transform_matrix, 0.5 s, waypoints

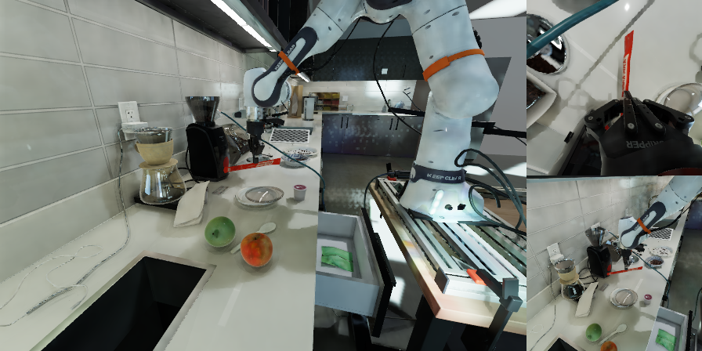R 594 -130 82, 1 0 -100, -62 79 -1, 1. Camera 358 720 340, 22 -91 -35, -97 -23 0
matrix: -0.788 -0.616 0.005 0.594 -0.616 0.788 -0.002 -0.130 -0.003 -0.005 -1.000 0.082; gripper: 0.001

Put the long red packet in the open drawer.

matrix: -0.513 -0.859 0.001 0.422 -0.858 0.513 0.024 -0.006 -0.021 0.011 -1.000 0.097; gripper: 0.000
